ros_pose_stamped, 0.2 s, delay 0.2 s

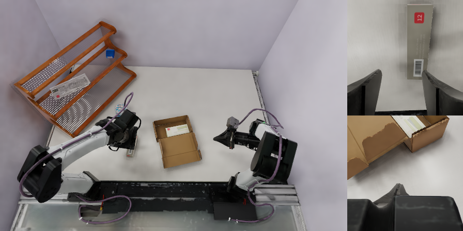R 233 -237 86, 30 91 -29, 95 -31 0, 0. L 201 182 64, 37 -1 -93, -11 -99 -4, 56. Camera -184 1 969, 52 -4 -85, 0 -100 5
right_pose: {position: {x: 0.2333, y: -0.2366, z: 0.0858}, orientation: {x: -0.652, y: -0.472, z: -0.481, w: 0.349}}
right_gripper: {position: 0.0000}
left_pose: {position: {x: 0.2013, y: 0.1825, z: 0.0641}, orientation: {x: -0.980, y: 0.060, z: -0.190, w: 0.008}}
left_gripper: {position: 0.0558}

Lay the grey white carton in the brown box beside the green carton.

right_pose: {position: {x: 0.2333, y: -0.2364, z: 0.0857}, orientation: {x: -0.651, y: -0.472, z: -0.481, w: 0.349}}
left_pose: {position: {x: 0.2264, y: 0.1598, z: 0.0607}, orientation: {x: -0.978, y: 0.047, z: -0.205, w: -0.002}}
left_gripper: {position: 0.0562}
